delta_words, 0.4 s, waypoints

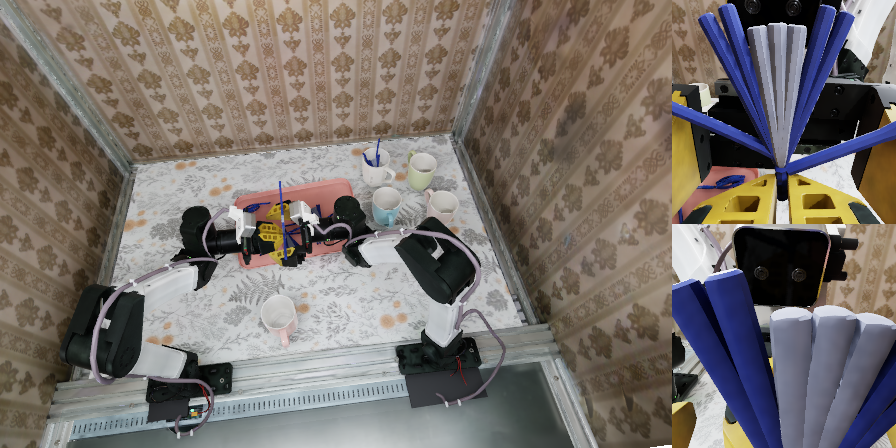R -161 733 438, -99 -6 -15, -14 -8 99, 92. L -143 743 442, 99 5 14, 14 0 -99, 3. Camera 961, -2 84 54, 100 2 0

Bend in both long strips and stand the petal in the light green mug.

R right 4 up 21 away 4 tipaway 14 cw 2 tipleft 1 open 1 L right 0 close 3
